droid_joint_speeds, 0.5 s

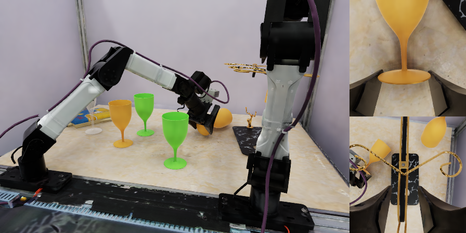R joints -11 81 91 -44 -16 -11, 392 -343 328, 83 12 -54, 14 -99 0, 44. L joints -47 141 114 -18 -13 -10, 441 -123 38, 62 -36 -70, -51 -86 -1, 76. Camera -473 -203 403, 92 20 -33, 22 -98 0

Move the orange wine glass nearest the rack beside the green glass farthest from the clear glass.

[0.00, 0.00, 0.00, 0.00, 0.00, 0.00, 0.50, 0.03, -0.42, -0.70, 0.28, 0.00, 0.02, 0.26]
